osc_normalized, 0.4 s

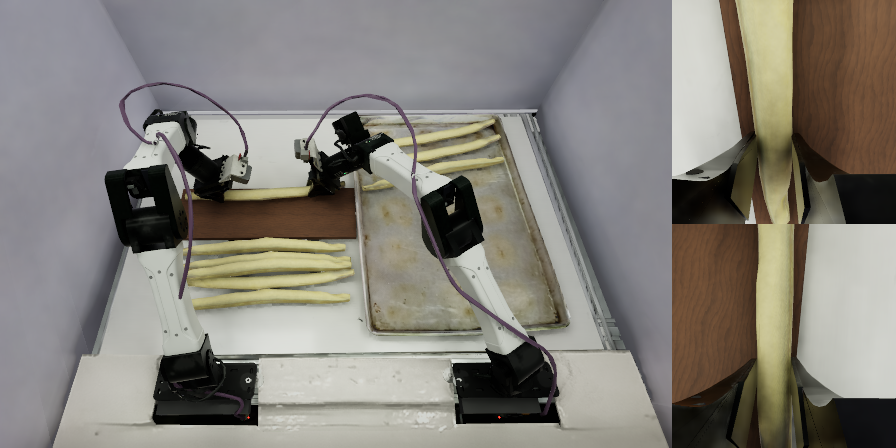R 466 104 44, -6 84 -54, 99 11 7, 27. L 455 327 37, 3 -47 -88, -100 3 -5, 27. Camera -109 45 859, 50 -1 -87, -1 -100 1

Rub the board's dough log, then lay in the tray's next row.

[-0.002, 0.004, 0.000, 0.000, 0.000, 0.000, 0.71, 0.000, 0.000, -0.002, 0.000, 0.000, 0.000, 0.71]
